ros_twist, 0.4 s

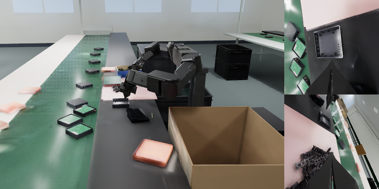R 380 -168 113, 52 78 -36, 66 -9 74, 0. L 427 200 76, 25 -41 -88, -94 11 -32, 0. Camera 475 1723 650, -10 -93 -34, -99 10 0

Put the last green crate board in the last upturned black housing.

right_twist: {linear: {x: -0.040, y: -0.110, z: 0.017}, angular: {x: 0.13, y: -0.11, z: -0.10}}
right_gripper: {position: 0.000}
left_twist: {linear: {x: -0.004, y: -0.021, z: 0.002}, angular: {x: 0.09, y: 0.12, z: 0.08}}
left_gripper: {position: 0.000}
